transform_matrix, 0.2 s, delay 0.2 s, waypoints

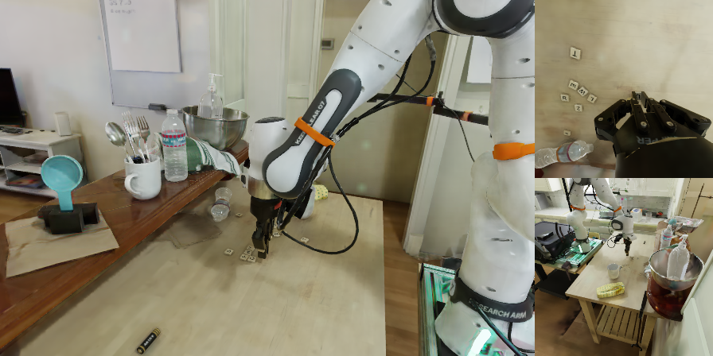R 482 -13 32, 2 -1 -100, -13 99 -1, 17. Camera 209 639 517, 36 -86 -37, -92 -40 4
matrix: -0.991 -0.134 0.017 0.482 -0.134 0.991 -0.011 -0.013 -0.016 -0.013 -1.000 0.032; gripper: 0.017

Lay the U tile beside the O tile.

matrix: -0.997 -0.081 -0.009 0.483 -0.081 0.997 -0.002 -0.009 0.009 -0.002 -1.000 0.023; gripper: 0.007
